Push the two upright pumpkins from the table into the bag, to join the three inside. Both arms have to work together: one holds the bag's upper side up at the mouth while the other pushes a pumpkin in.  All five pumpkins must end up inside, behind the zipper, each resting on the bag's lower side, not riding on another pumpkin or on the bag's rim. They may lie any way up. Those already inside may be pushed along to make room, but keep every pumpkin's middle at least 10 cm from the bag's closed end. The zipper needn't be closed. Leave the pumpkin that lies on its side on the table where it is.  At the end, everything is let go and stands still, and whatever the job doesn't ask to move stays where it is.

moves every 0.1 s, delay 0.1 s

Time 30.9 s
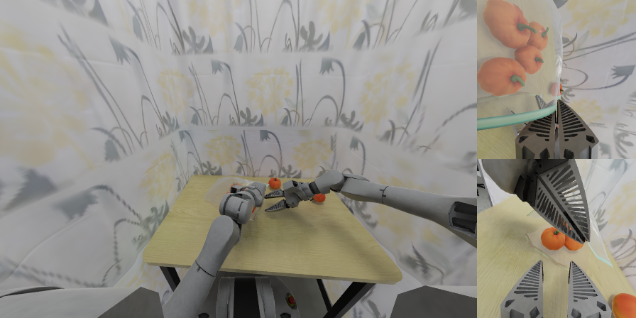C527 R534636390431565532508463592066e619563283 L535616390542544580515410542003e443605265 E500527

R524490525507496486500
R518488522506496490500
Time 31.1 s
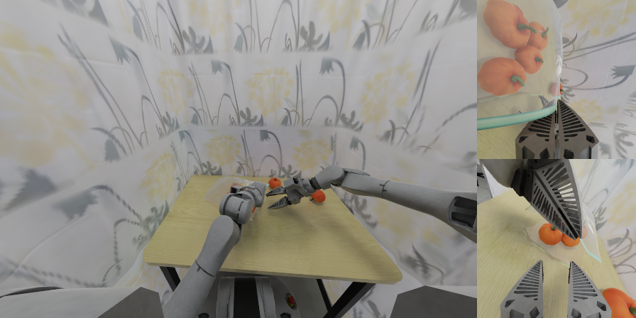C527 R540634395437571533500458591066e618561286 L535616390542544580515410542003e443605265 E500527

R517487524506497490500
R520488527507496487500
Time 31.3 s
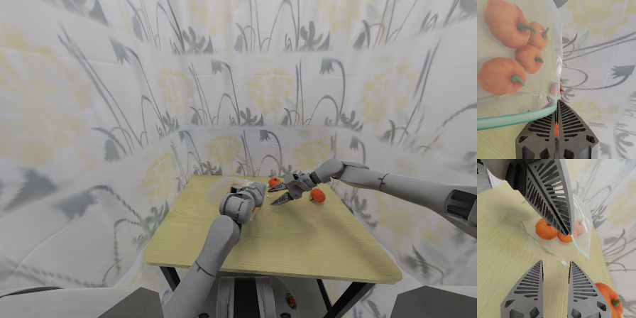C527 R542633397440573534496456590066e618560288 L535616390542544580515410542003e443605265 E500527

R516489523506497489500e493498513
R516489524506497489496e491499514
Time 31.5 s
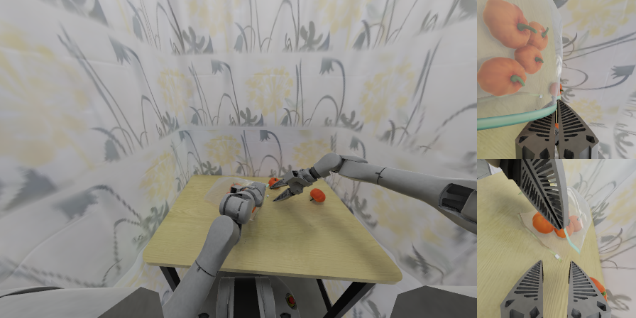C527 R546630403446576536490452587066e617559291 L535616390542544580515410542003e443605265 E500527

R518493524506496487500
R514492521505496490500
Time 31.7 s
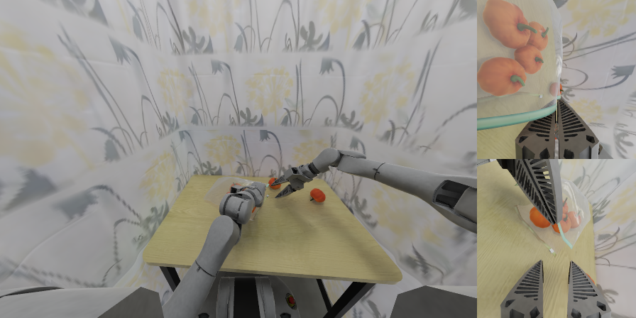C527 R550630407452579537484450585063e615559294 L535616390542544580515410542003e443605265 E500527

R514488524505496490500
R518490526506495487500
